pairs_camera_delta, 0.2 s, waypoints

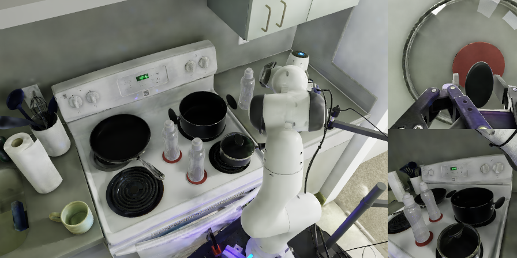R 427 -73 1506, 1 66 75, -43 68 -59, 51. Camera 1147, 0 -65 -76

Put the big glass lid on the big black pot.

position x=-2 y=+1 z=-1 rotation rx=+1.0 ry=-0.8 rz=+0.2 grip=-41
